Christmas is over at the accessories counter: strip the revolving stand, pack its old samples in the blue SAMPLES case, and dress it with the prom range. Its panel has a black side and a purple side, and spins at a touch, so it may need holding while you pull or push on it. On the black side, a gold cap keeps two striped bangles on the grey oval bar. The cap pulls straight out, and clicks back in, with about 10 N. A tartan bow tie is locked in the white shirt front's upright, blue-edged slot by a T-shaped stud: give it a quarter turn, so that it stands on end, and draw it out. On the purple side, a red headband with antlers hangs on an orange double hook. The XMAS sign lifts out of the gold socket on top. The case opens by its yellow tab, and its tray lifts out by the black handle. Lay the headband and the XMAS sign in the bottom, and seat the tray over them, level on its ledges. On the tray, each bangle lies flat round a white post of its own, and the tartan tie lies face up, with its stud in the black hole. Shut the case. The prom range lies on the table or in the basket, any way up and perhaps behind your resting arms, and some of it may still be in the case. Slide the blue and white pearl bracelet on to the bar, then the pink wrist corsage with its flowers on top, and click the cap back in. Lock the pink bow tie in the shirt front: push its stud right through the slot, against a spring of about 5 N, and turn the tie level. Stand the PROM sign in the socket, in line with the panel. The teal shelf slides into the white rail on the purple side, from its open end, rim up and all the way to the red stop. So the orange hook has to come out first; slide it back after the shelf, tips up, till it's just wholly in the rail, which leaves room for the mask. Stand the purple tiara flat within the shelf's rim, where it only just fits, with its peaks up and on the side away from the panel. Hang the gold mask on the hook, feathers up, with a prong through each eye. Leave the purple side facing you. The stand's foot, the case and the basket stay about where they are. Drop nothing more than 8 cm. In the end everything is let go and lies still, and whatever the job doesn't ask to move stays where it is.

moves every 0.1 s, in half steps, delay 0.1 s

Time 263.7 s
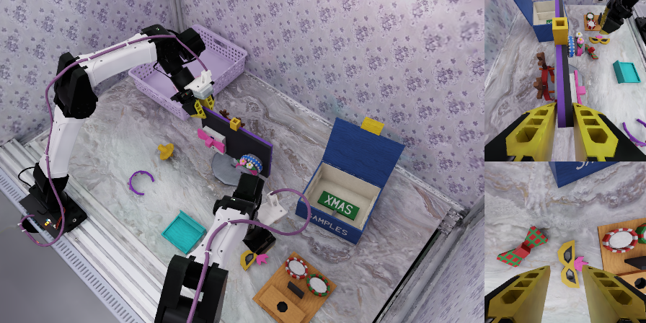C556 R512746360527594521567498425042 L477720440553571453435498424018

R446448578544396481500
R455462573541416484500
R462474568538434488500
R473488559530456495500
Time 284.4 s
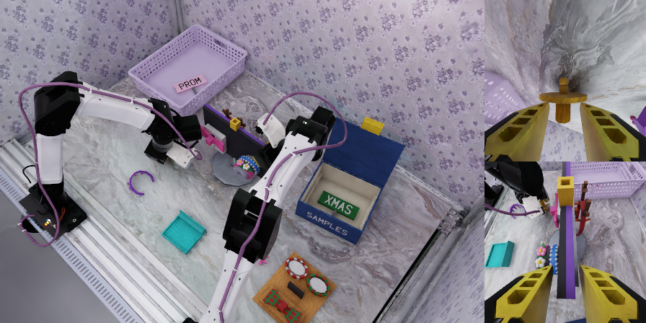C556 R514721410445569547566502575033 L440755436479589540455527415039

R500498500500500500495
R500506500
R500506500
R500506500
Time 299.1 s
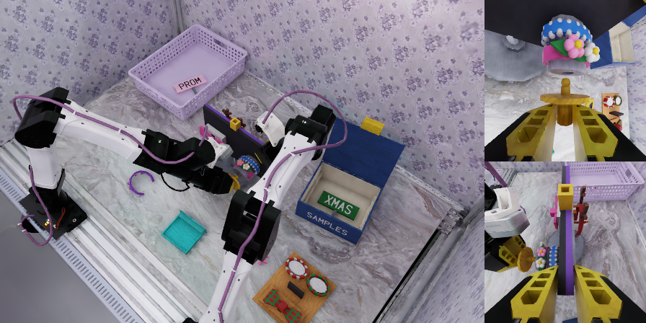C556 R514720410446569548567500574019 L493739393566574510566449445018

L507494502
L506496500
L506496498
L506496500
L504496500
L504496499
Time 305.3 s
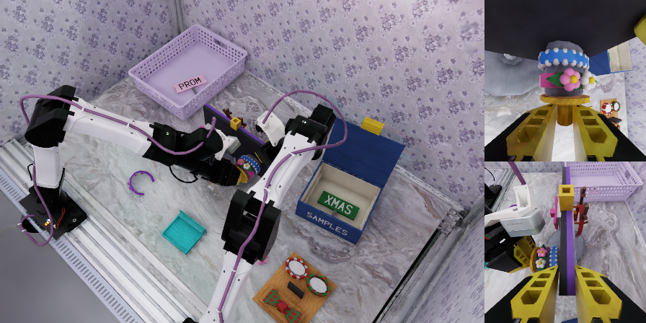C556 R514719411446569549567499575019 L498738398567574509565448444018

R497500497 L499500503
L499500503500500500525
R497496497 L499500503502500499525
R497494499 L499500503502498499520
R497492499 L498500505
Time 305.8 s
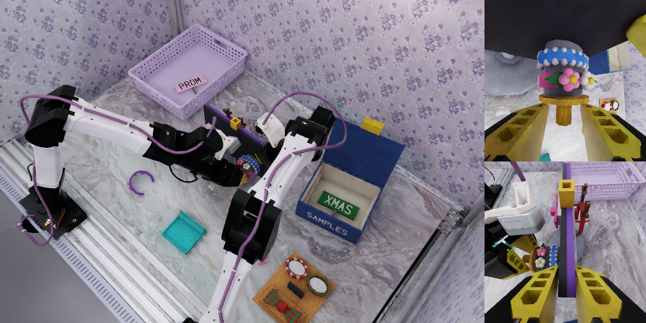C556 R514721410446569548567500575019 L498738398567574507564447445041

R497490499 L498500505
R497492499 L498500505
R497492499 L491504505503498503500
R497492499 L487510505503498507500
R497492499 L468492499505500509500
R497492499 L447474497506502510500
R500492500 L419454495513512512518
R500494500 L396440492520522514518
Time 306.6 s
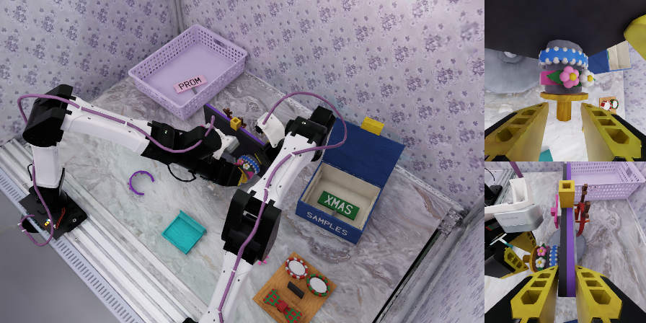C556 R514720410446569548567500574019 L496735398567574507564447444046

L372438495530534516509
L355446495534542521500
L342454496538548526500
L338454496540552527500
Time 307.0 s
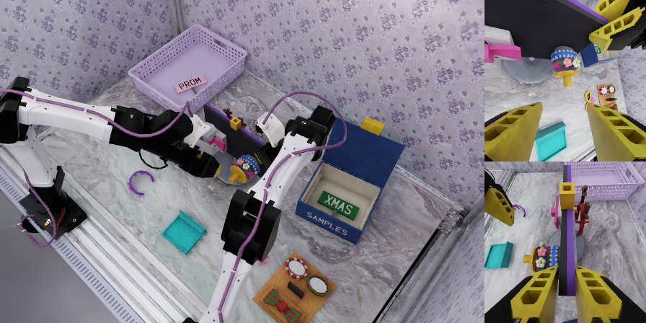C556 R514720410446569548567500574019 L480720398568573507556455430059

L335456499541554529500
L333460500541554529500
L335462499541554529500
L338460496539554528500
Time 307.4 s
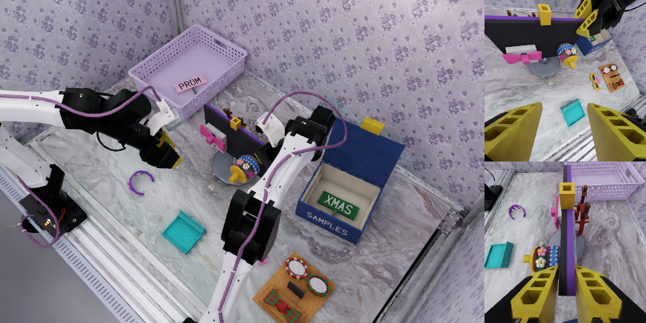C556 R514720410446569548567500574019 L459706398567574506539471412059

L355452495536550523500
L370438496532544516500
L393444496528538511500
L411458496523530510500
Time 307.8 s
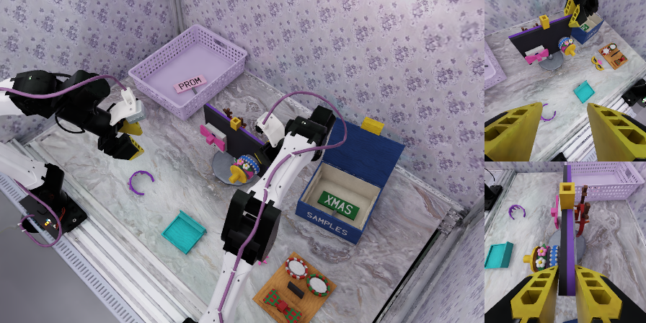C556 R514720410446569548567500574019 L440694398567574505520488403059

L433478498518522513500
L450486498512516510500
L463496499508512510500
L473500495505510509500
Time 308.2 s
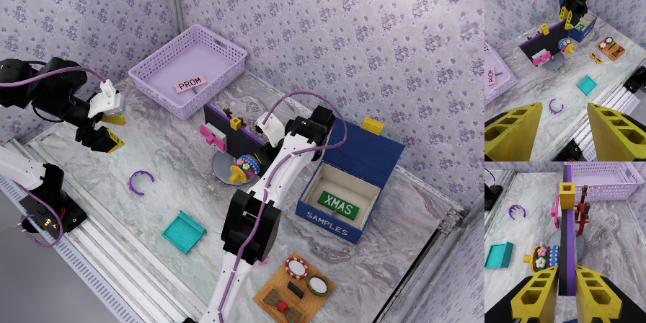C556 R514720410446569548567500574019 L433688398567574505511496401059

L477502496503508507500
L481502496502506506500
L483502496500504506500
L485502495500504504500
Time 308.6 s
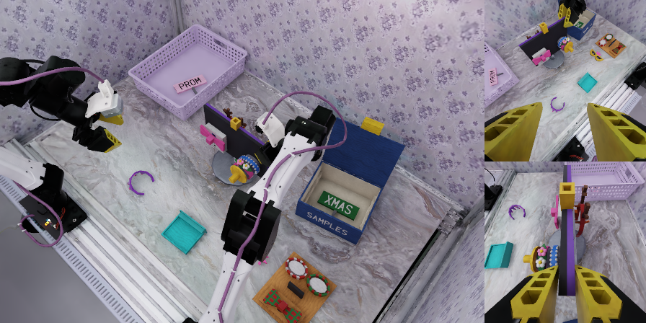C556 R514720410446569548567500574019 L431688398566575505509498400059

L488502496
L491502499
L494502500
L497500499
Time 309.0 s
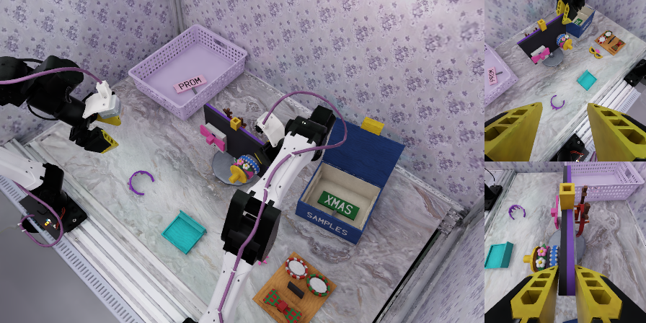C556 R514720410446569549567500574019 L430688398564576503508498400059

hold
hold
hold
R502500499500500500514
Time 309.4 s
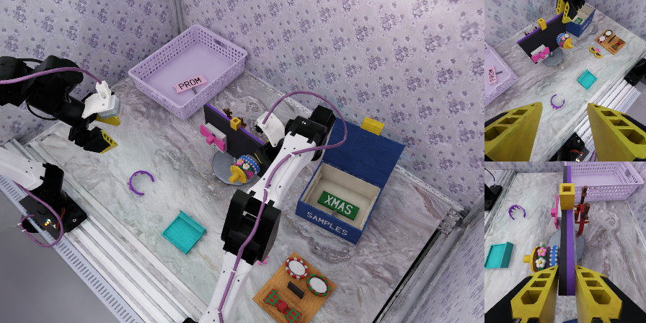C556 R514720410446569549567500574019 L429688398564577503508498400059

R502500499500500500514
R500500500500498500508
hold
hold
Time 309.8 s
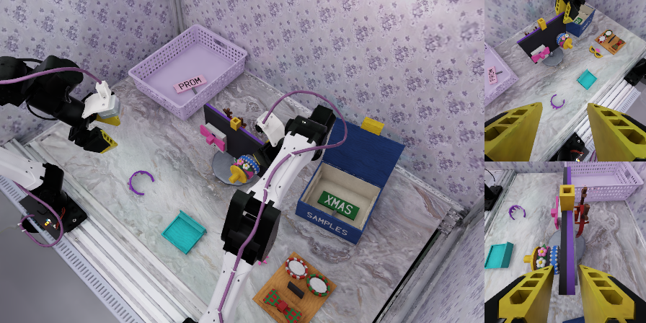C556 R514719410446569549567500574032 L429688398564577503508498400059

R500508500
R514518497484518476500
R528524496473536452500
R512512491469550446500
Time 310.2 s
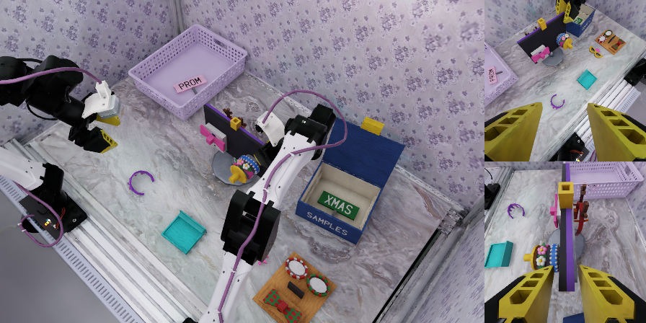C556 R515720409451573547569500572032 L429688398564577503508498400059

R489490498473556446500
R471484498477566468500
R464490495481574488500
R478502493485588506496
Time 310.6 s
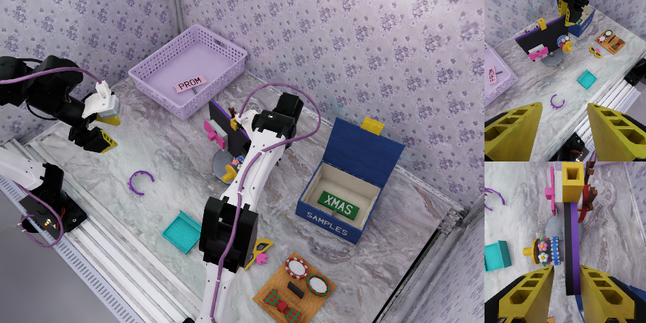C556 R509718406478588542583494556032 L429688398564577503508498400059

R488506496490596512500
R481508494495602510494
R469506491500604504500
R455504489502604499500
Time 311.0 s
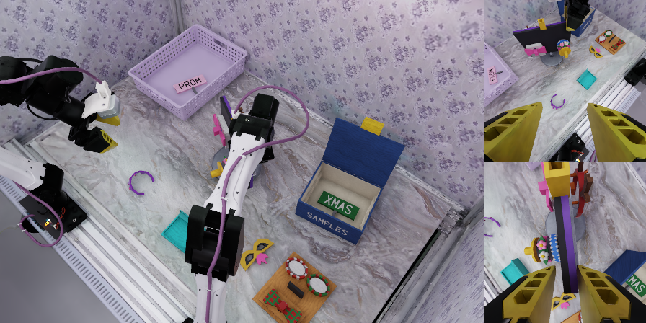C556 R503719402491592539598502518026 L429688398564577503508498400059

R453502494505604496500
R453502507507602495500
R455504517507602495500
R455504532510600505500
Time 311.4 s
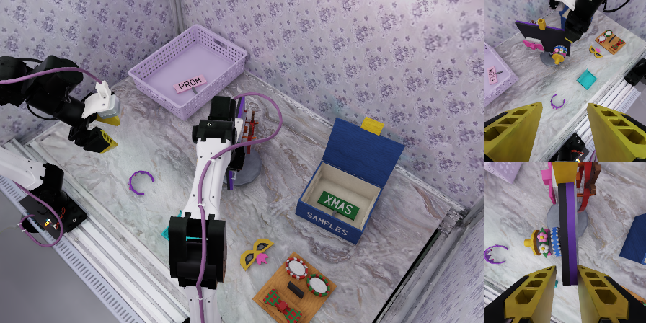C556 R491719400508593537597501476026 L429688398564577503508498400059

R455504545512598510500
R464518550513598518505
R470530546511596524505
R468530551511592530506
